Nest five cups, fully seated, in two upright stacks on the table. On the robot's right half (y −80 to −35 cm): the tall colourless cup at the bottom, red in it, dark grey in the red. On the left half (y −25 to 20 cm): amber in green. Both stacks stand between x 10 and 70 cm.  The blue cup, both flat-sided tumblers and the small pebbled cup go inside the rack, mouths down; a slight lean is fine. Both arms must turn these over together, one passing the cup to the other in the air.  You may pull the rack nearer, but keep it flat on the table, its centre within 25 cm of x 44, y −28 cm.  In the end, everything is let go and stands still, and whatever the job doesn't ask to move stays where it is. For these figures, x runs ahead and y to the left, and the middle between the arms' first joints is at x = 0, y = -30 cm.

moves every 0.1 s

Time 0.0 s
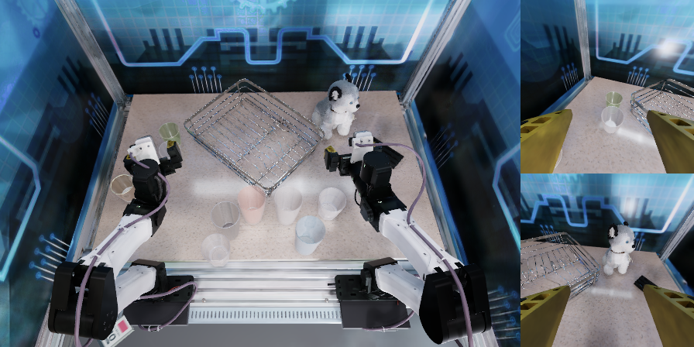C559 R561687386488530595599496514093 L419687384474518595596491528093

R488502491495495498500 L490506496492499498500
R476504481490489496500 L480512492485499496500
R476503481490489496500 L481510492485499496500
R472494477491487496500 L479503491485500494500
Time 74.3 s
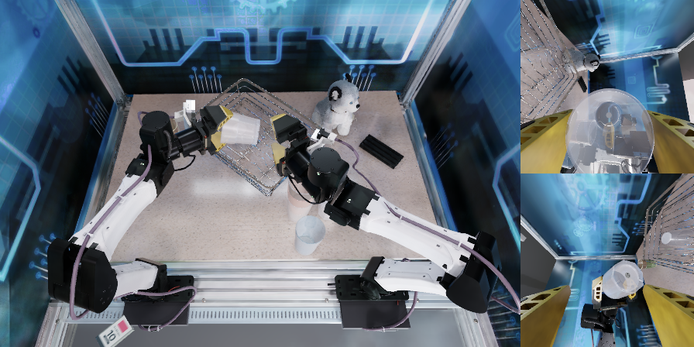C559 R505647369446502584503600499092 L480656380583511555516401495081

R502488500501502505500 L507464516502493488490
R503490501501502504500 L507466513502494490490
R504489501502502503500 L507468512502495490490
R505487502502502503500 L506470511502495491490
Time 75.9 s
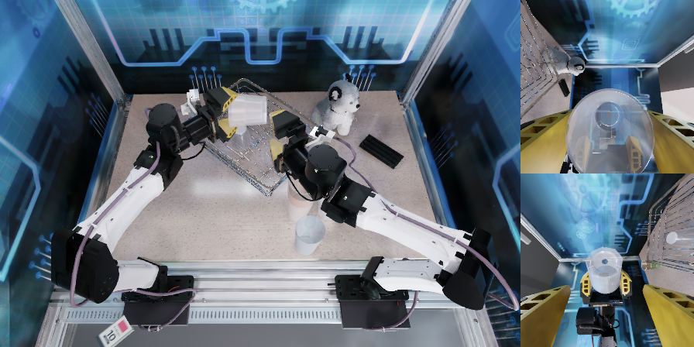C559 R504645370447500585500600499092 L485646385579500561500400500081

R502497499
hold
hold
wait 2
R491501511
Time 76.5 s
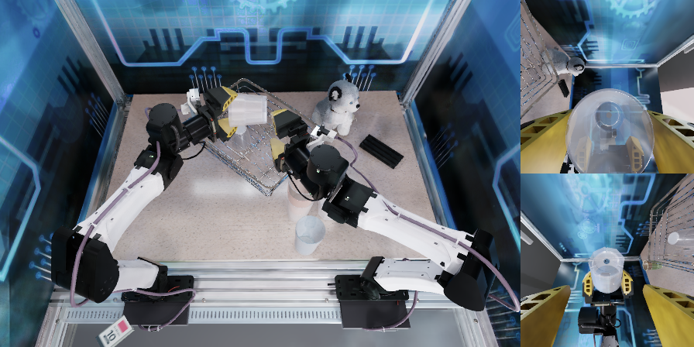C559 R505644370447499585499600500092 L485645385579500561500400500081

R482502522501498499500
R477503531
R473508533500497497500
R475508526500496497500
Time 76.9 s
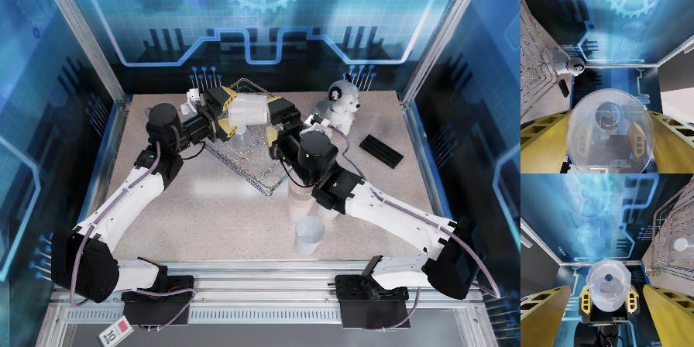C559 R501644380450499587500600500092 L485645385579500561500400500081

R477503520500496499500
R482502514500496500500
R484504511500496500500
R487507507499496499500
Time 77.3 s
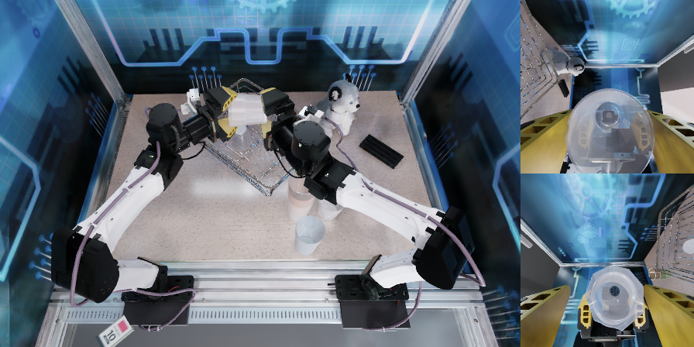C559 R499642385450498587499600502092 L485645385579500561500400500081

R488509504499496499500
R488509502499496499500
R489510502499496499500
R489510502499496498500
R489510502499496498500
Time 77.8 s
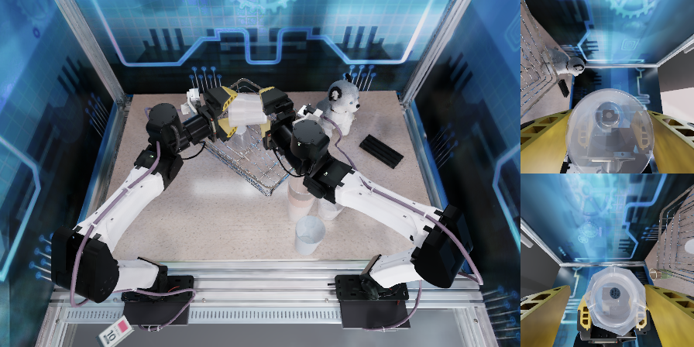C559 R498642385449498586499600502092 L485645385579500561500400500081

R490509501499497498462
R494505500499498499462
R497501499500499500479
R498500499500499500485
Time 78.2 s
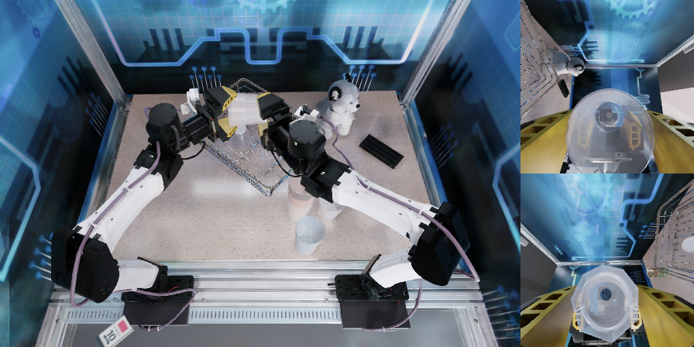C559 R496644386448500586500600500070 L485645385579500561500400500081

R498500499500499500485
R498500499500499500485
R498500499 L500502500499500501514
R498500499 L500502500499500501512
L500502500499500500510
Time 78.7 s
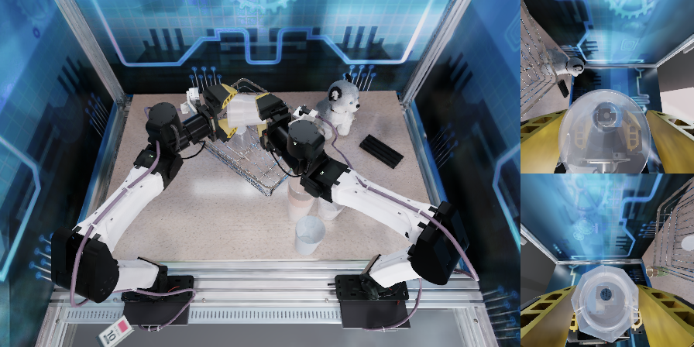C559 R495645386447500585500600500070 L485645385579500561500400500092

R501497500 L500504500
R502497500 L500503500
R502497500 L500503500
R510503497499499500490 L492510489497502501500
R518508494498496498490 L484517478494504502500
R517509493498496498490 L484518477494505502500
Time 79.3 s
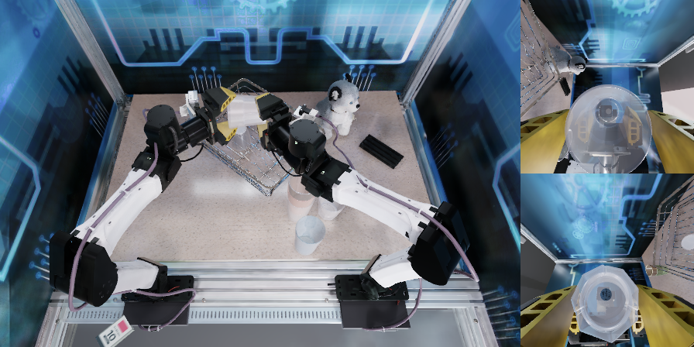C559 R497645386445501584501600500070 L483646382580502560501400502092

R524515498500496494490 L476514474495504502500
R526518504501495491490 L472511474496503501500
R522522516504494485490 L467506474499500500500
R514520523507493481490 L467497476502499500500
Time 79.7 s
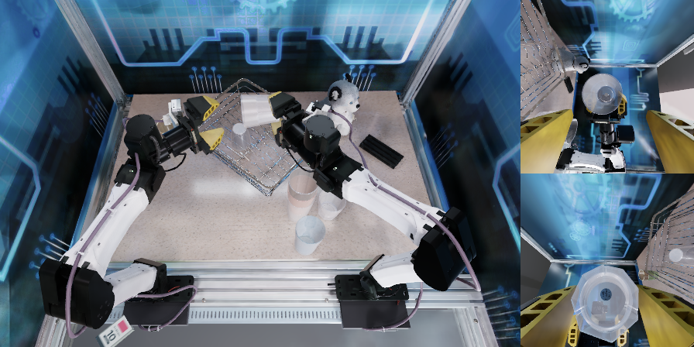C559 R505648390444503583509600502070 L474646376579501561501400502092

R503524525508491478490 L479497483
R495531527508490475490 L490504490
R493533528507490474490 L499512494497503501500
R494531527507490474490 L500514496497503501500
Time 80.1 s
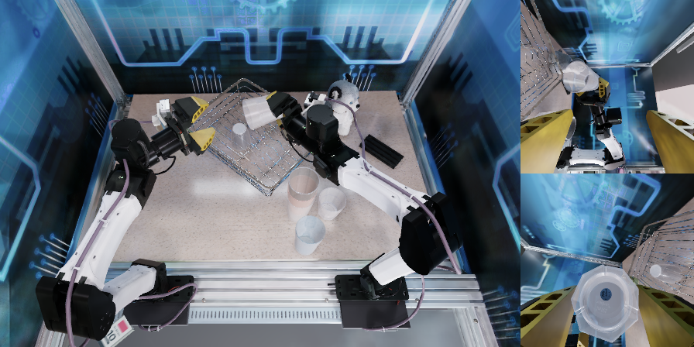C559 R505659400440512579532594510070 L470642373579499562500400498092

R496519517506492481490 L500513497497502501500
R496520517505492481490 L499513498497502500500
R497524519505491479490 L499509498
R496528527506491476490 L499504499
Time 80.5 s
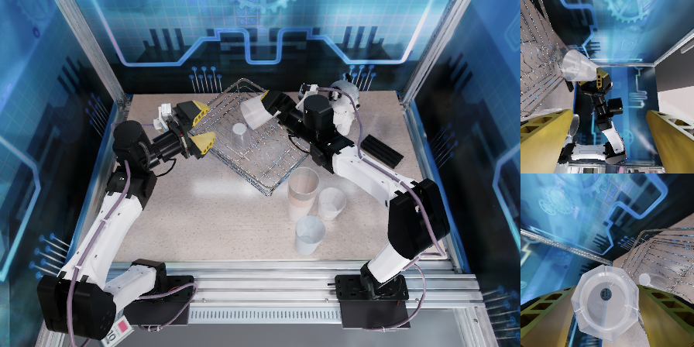C559 R503663407436518575547586519070 L470646373580501561501400501092

R498534530506491474490
R497537528505491473490 L500498499
R497537527506490473490 L499498499
R498535527506490473490 L499498499
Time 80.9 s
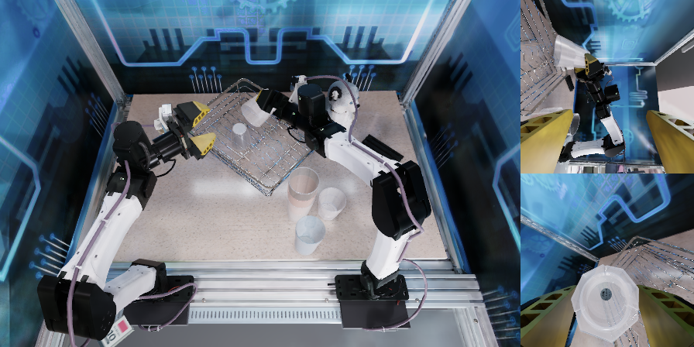C559 R501672418436528572565570530070 L470646373580501560501400502092

R499536527506490473490 L499498500
R499537527505491472490 L500497500
R500538526505491472490 L500498500
R501539527504491472490 L500498500
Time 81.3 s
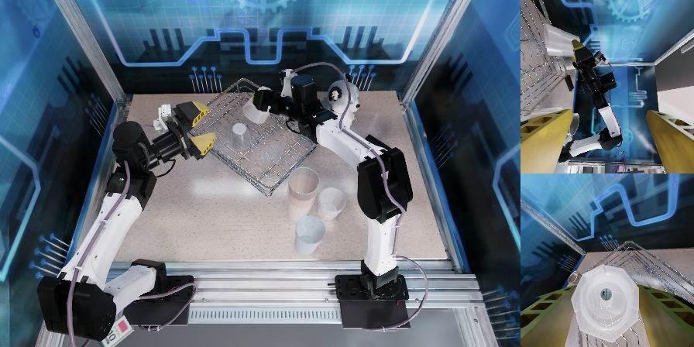C559 R499680428438537569576549542070 L470646373580501560500400501092

R504541528504492471490
R506542529504493471490
R507543527503494471490
R508536517501496477490
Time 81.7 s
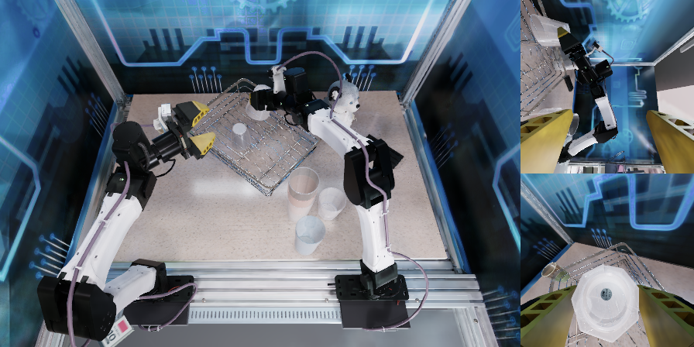C559 R498688438442546567581527552070 L470646373580500560500400501092

R508531517502497479490
R508526517504497480490
R506521520505497482490
R507522518504498484490
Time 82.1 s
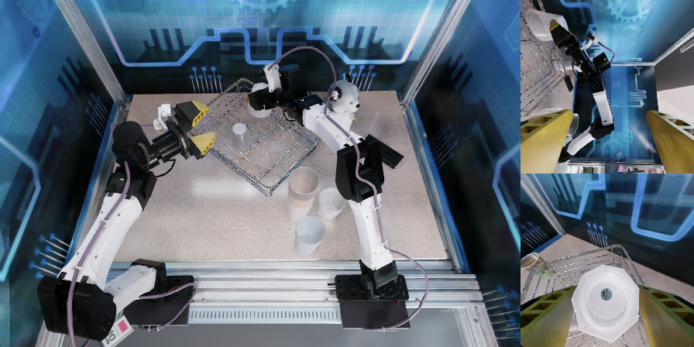C559 R497691443445549567580510559070 L470646373580500560500400501092

R507523514503499486490
R507523512502500489490
R508521509500501491490
R507521505499501494490
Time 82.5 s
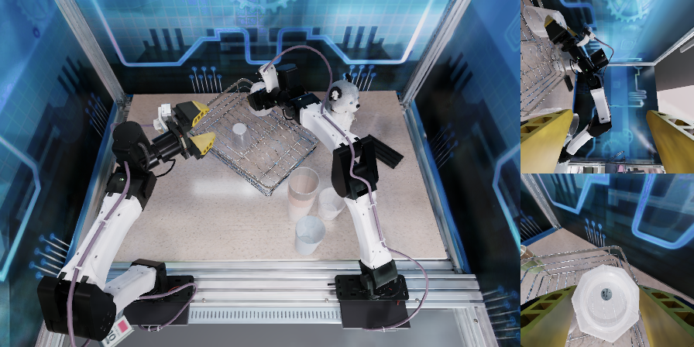C559 R496694446446549568578500562070 L470646373580500560500400501092

R507521503497502496490
R506522501497502498490
R505524501496502499490
R506524501496502499490
R506524501496502499490
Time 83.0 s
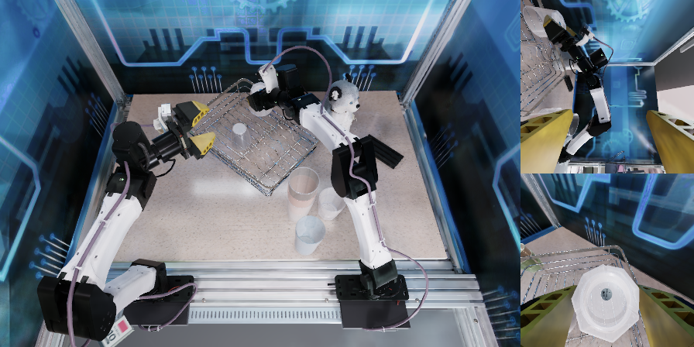C559 R496694446446550568578499562070 L470646373580500560500400501092

R506523501496502499490
R506522501497502499490
R506522502497502499490
R506521501497502499490
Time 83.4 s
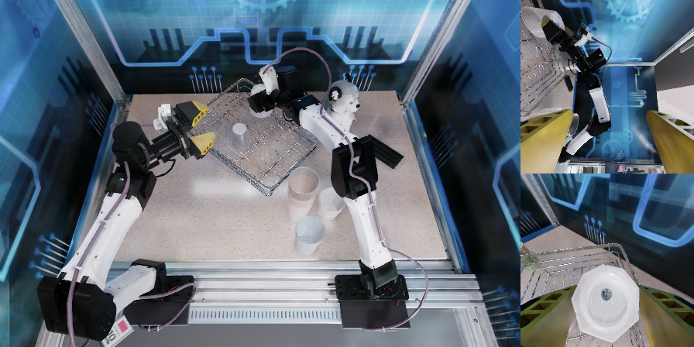C559 R496696446446551568578499562070 L470646373580500560500400501092

R505517502497502499490
R503511502
R501505501
hold
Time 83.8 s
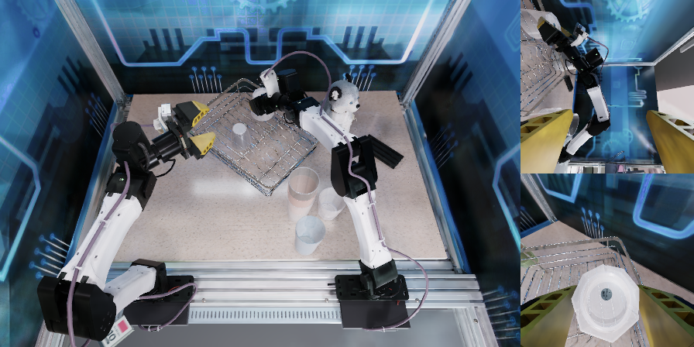C559 R497700447447552567579500562070 L470646373580500560500400501092

hold
hold
R500504502502501501490
R499509504503501502490
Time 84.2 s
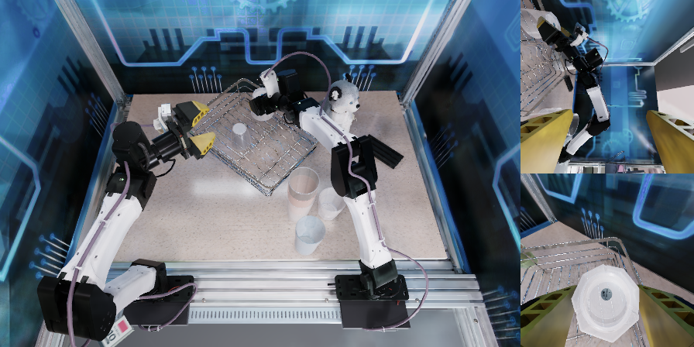C559 R497701447447552567579500562070 L470646373580500560500400501092

R500520503502501501490
R500527502501501500490
R500527502
R500526501499500500490
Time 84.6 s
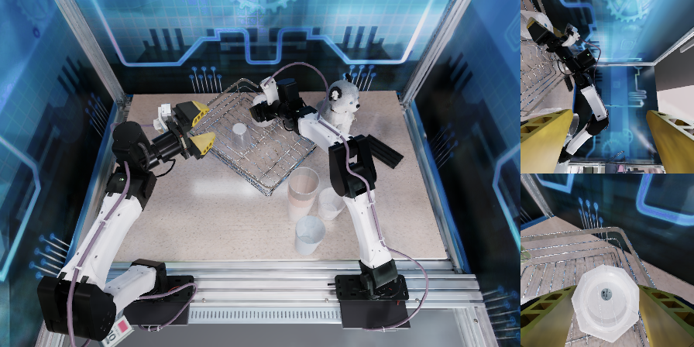C559 R498710447448552567579500561070 L470646373580500560500400501092

R500519501
R500512501
R500505501
R500501502
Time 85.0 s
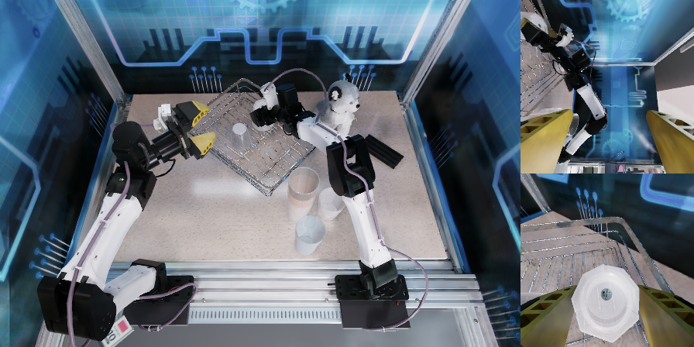C559 R498714446448552567579500561070 L470646373580500560500400501092

R500500502500500500515
R500500501500500500515
R501501501500500500512
R501502500
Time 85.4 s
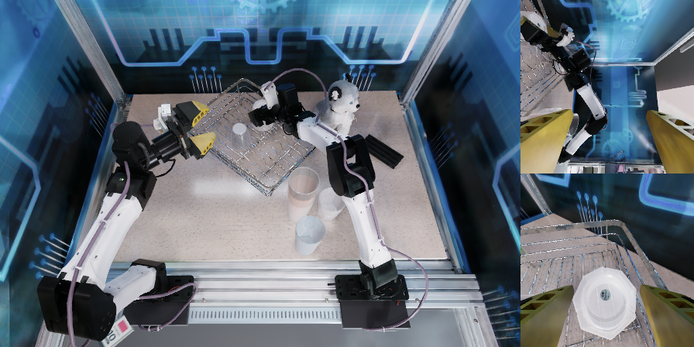C559 R497713447447551568579499561084 L470646373580500560500400501092

R501504500
R501504499
R502490496496500499500
R502475493494500498500
R502454491496498499500
R502434489499496500500
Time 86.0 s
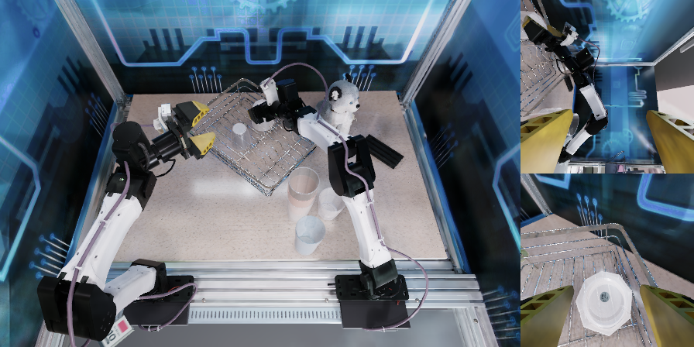C559 R498709447448553567579500561084 L470646373580500560500400501092

R509437480500493501500
R514437470501491501500
R521439463503490502509
R524447459503490501509
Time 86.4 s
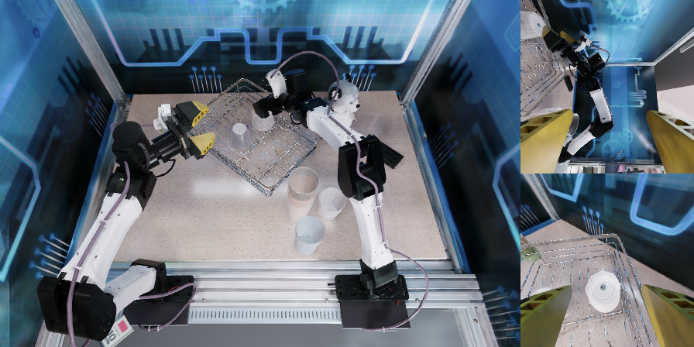C559 R503697442445553565577501564090 L470646373580500560500400501092

R525460457502490500505
R524469457502490500500
R524476456501489500500
R524476456502489500500
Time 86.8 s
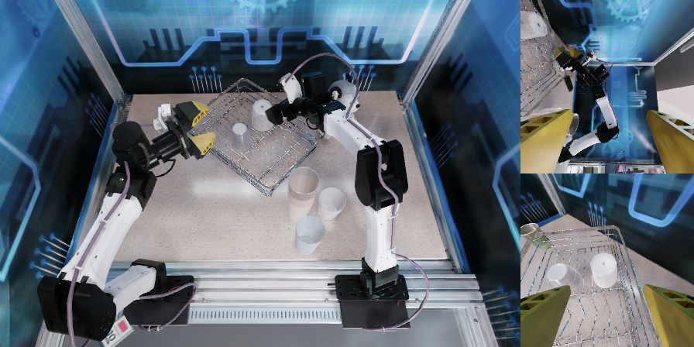C559 R513695432443556561574502567092 L470646373580500560500400501092

R524473456503489501500
R524474454503489501500
R513474465504491501500
R512478464503491501500
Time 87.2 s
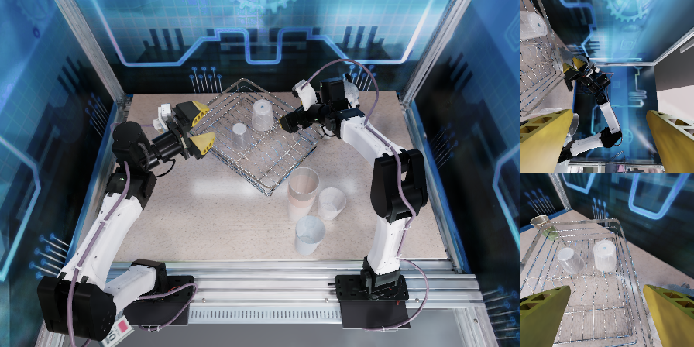C559 R522692423441556558571501570092 L470646373580500560500400501092

R513484460501490500500
R511488462500491500500
R515486461500491501500
R516487456500491501500
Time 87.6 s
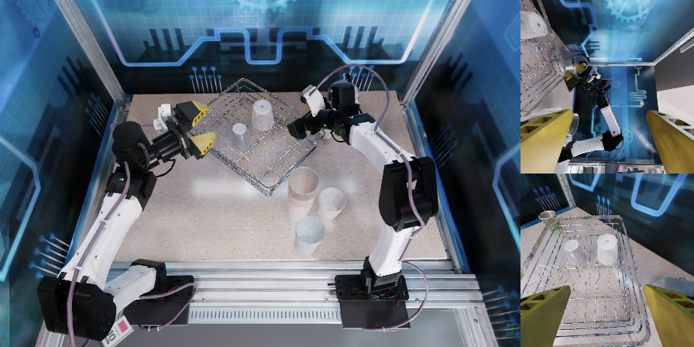C559 R528692416439556556568501573092 L470646373580500560500400501092

R519492448499490500500
R520493446499490500500
R518495446499489501500
R516499445498489501500
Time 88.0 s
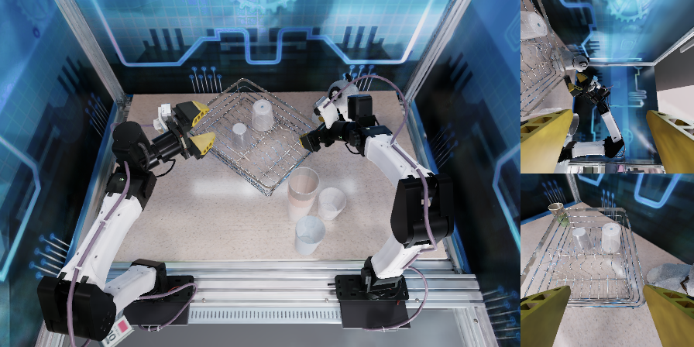C559 R537693404438557554566501575092 L470646373580500560500400501092

R515503444498488501500
R514504442497488501500
R506500454498490501500
R505500454498490502500
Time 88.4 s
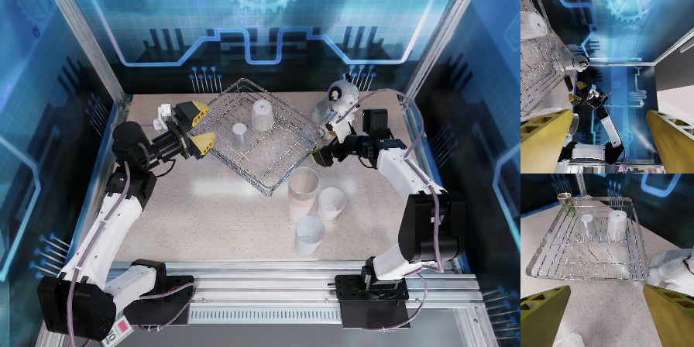C559 R543696394436559550562501578092 L470646373580500560500400501092

R507502451497489502500
R506503456496491502500
R507502454496491502500
R506503450497490503500
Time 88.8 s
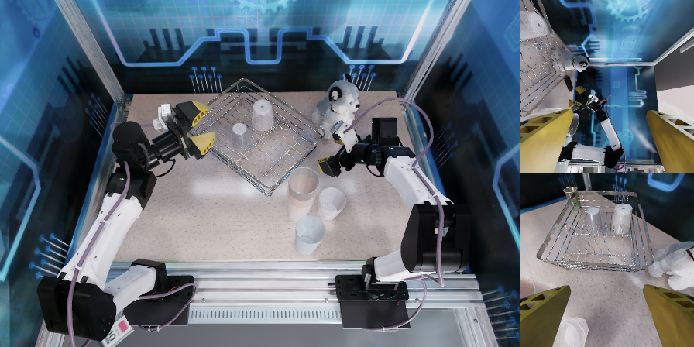C559 R548698386435560547559501580092 L470646373580500560500400501092

R510506443496490503500
R510507440497490503500
R505505443500489501500
R503505445502489500500
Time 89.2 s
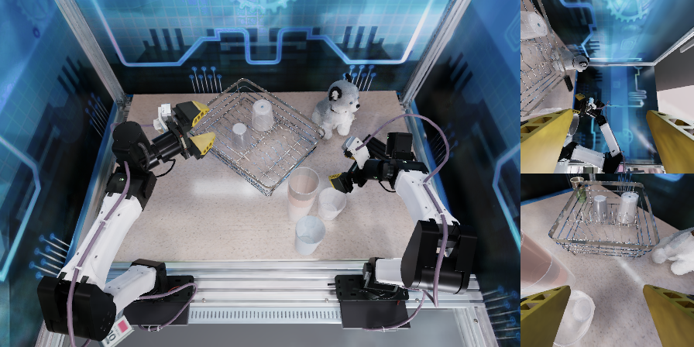C559 R555701374435561546557499582092 L470646373580500560500400501092

R490505450502489500500
R479506455502490500500
R477504465500492501500
R477506471498493502500
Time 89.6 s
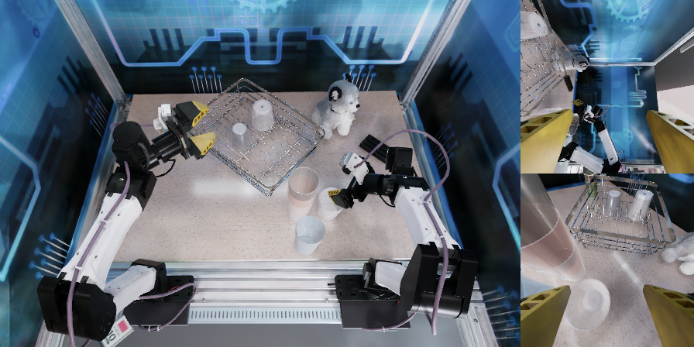C559 R553703365434561544552495586092 L470646373580500560500400501092

R482508479498495503500
R483511480497496503500
R487508483498497502500
R491504487
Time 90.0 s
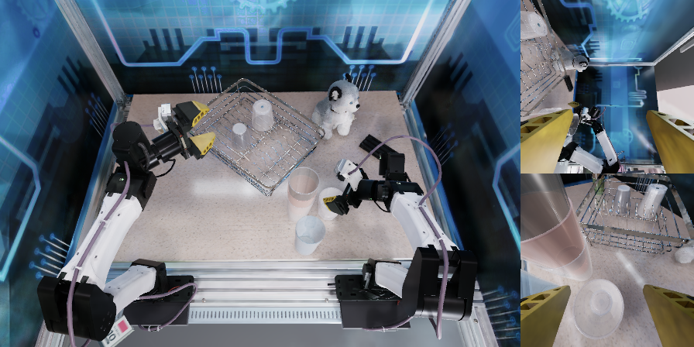C559 R549708361432561540549497587092 L470646373580500560500400501092

R494504489499499502500
R495506489
R496507488498499502500
R496507488497499501500
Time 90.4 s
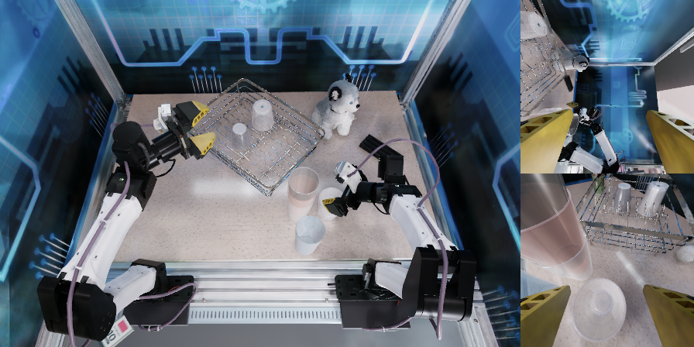C559 R549710361432561540549498587092 L470646373580500560500400501092

R497507488497499501500
R496505489497498501500
R496504489497498502500
R496503490497498502500
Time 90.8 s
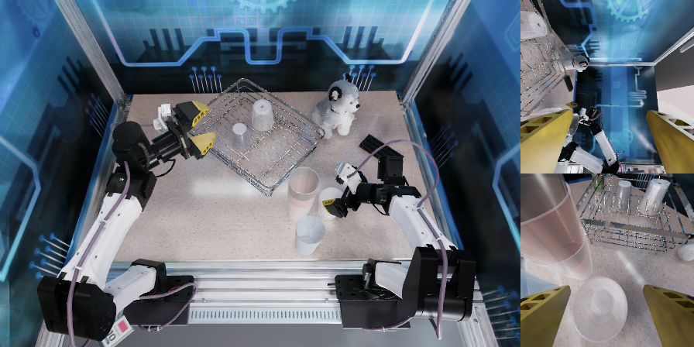C559 R549710361432562540549498587092 L470646373580500560500400501092

R496503490497498502500
R495503490497498502500
R495502490498498502500
R496502490498498502500
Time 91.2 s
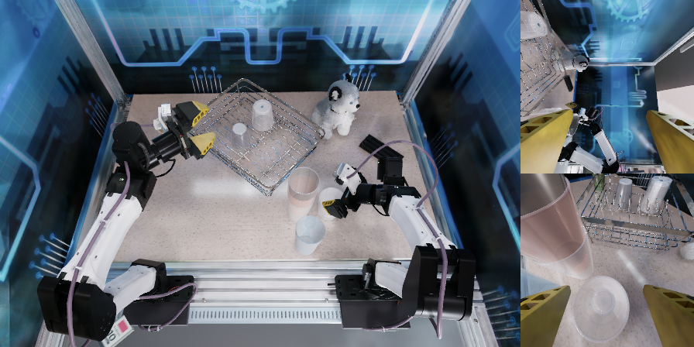C559 R549711360432562539549499587092 L470646373580500560500400501092

R496500492
R497497494
R496497494
R497498495
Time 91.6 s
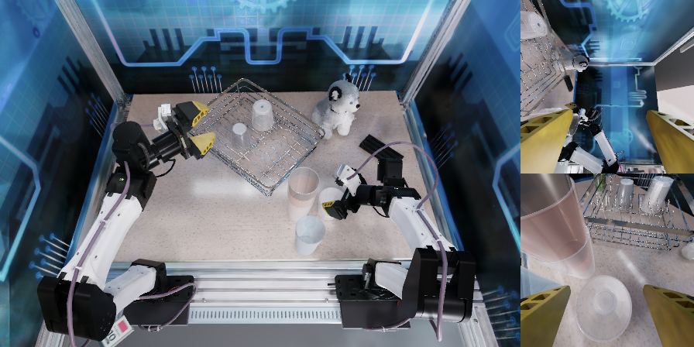C559 R549711359432561539549499587092 L470646373580500560500400501092

R498500496
R499501497
R499500498
hold
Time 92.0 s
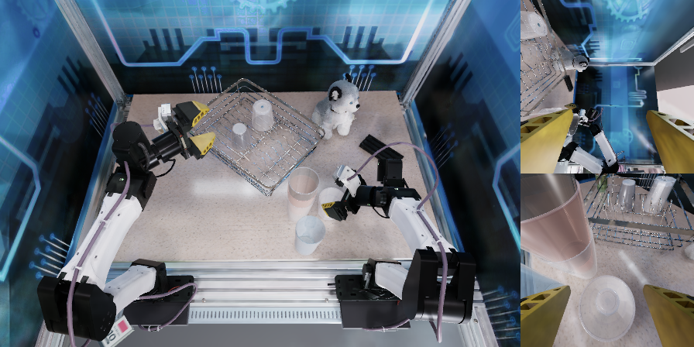C559 R548711358431561538549501587092 L470646373580500560500400501092

hold
hold
hold
R497503504502500499500 L506500496500492500500
R495507508504499499500 L513500492500484500500
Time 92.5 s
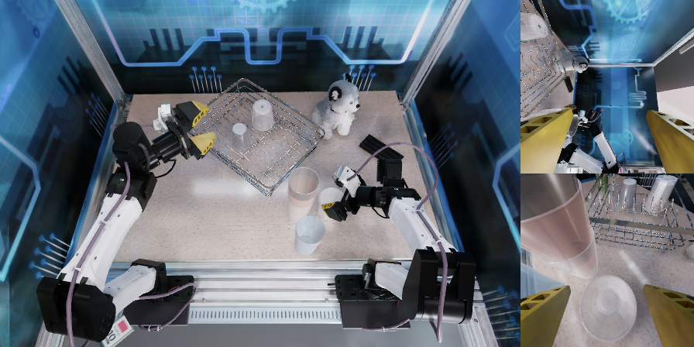C559 R548712358430561537548501588092 L471645372579500562500400501092

R496516507503499499500 L524499488500484500500
R499522508 L527500491500484500500
R501518508 L514504503499485500500
R501515508502502499500 L510500514500487500500
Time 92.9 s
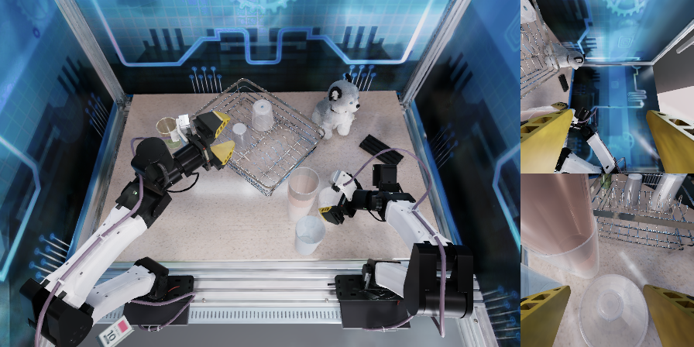C559 R547716357429561537546500589092 L482643364575498566499400499092

R502517505 L508491522502490499500
R503517505 L511499522500494500500
R505517504498503499500 L512502517500498501500
R505511506499503499500 L506495510
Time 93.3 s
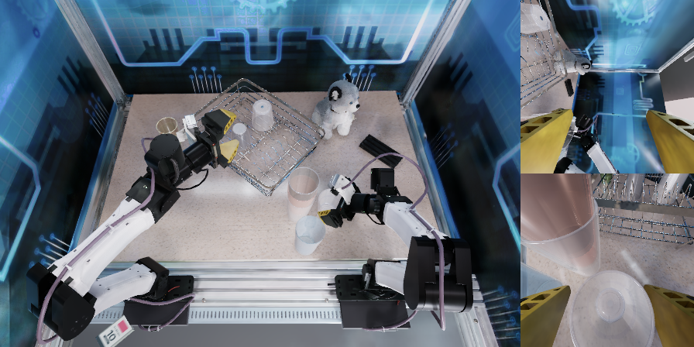C559 R546721356429561535546502589092 L485649370571504570502400504092

R505505508501503499500 L503489507504499499500
R504503508502502499500 L503486505505499498500
R504503508502502499500 L502485505505499498500
R504503508502502499500 L502486505504499498500
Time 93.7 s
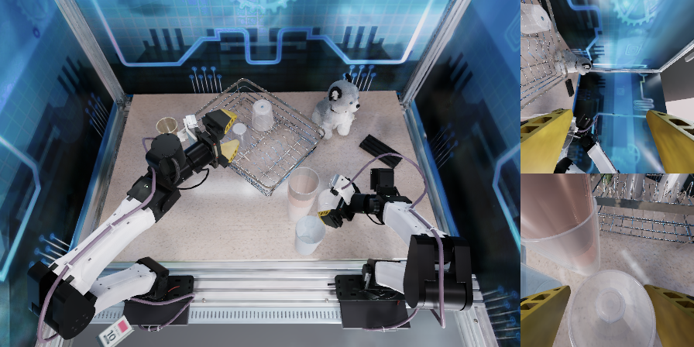C559 R546721356429561535546502589092 L485649370571504570502400504092

R504503508502502499500 L502486505504499498500
R504503507 L502487504504499498500
R503501505 L501489502504499498500
R502501503500502499478 L501493500
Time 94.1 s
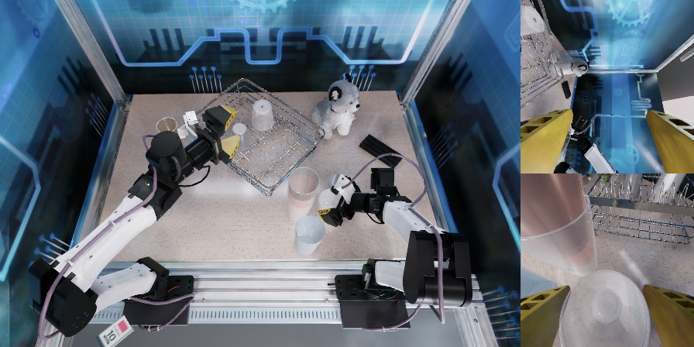C559 R547721358430561537547500588088 L485646371570501571500400501092

R502501501500501499478 L501497500
R502501501499501499488
R501501500499501499490
R501501500499501499490
R502501500499501499490
R502492500
R502483499499499499490
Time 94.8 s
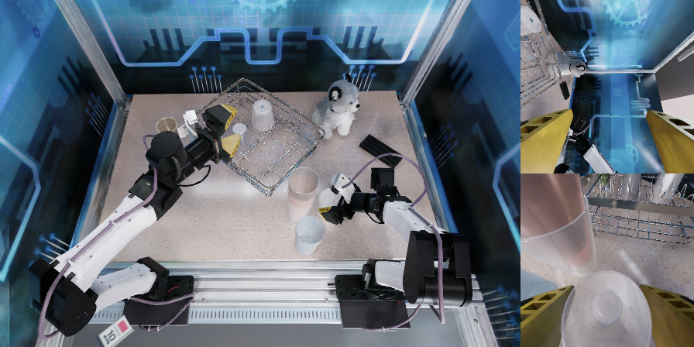C559 R547721358430561537547501588081 L486645371570500571500400500092

R501480493495499500490
R500477487493498502490
R501465489496497503490
R503455492499497504490
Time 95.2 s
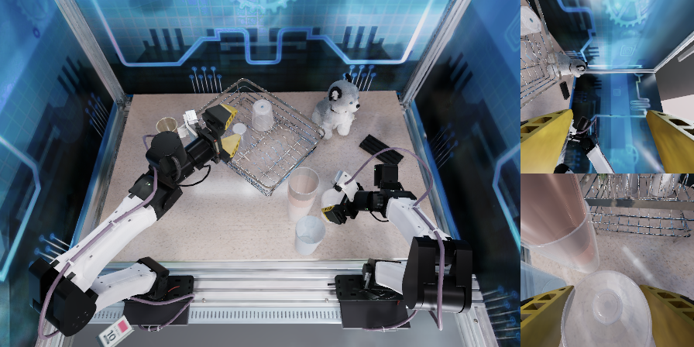C559 R549717357432564534550507587081 L486645371570500571500400500092

R502449497502496504490
R501446501505495505490
R499446502505494506490
R498448503506494507490
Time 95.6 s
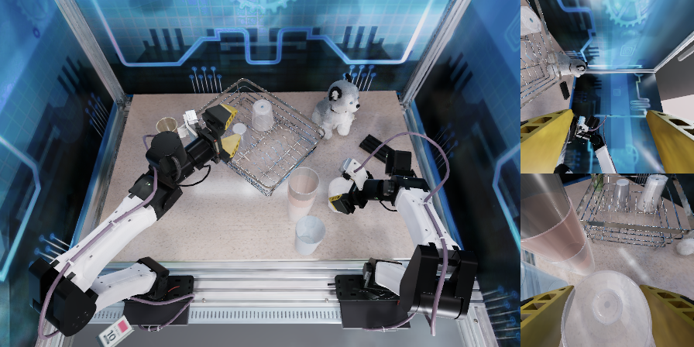C559 R553704360433564537551503586081 L486645371570500571500400500092

R497449510503498512490
R496451514498501517490
R494461512496501517490
R493461517496503518490
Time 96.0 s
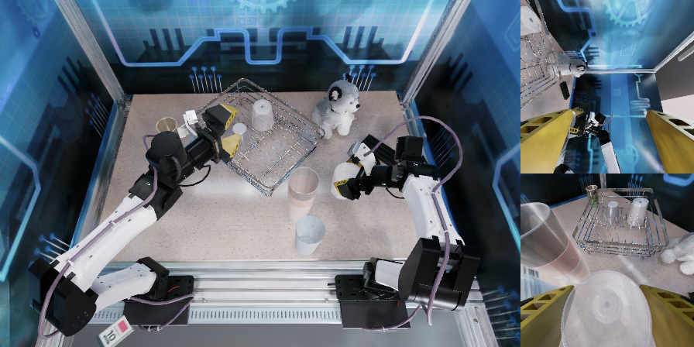C559 R555694366429558540553506584081 L486645371570500571500400500092

R492460521496504520490
R493461521497503519490
R491458527498504520490
R488454532498504522490
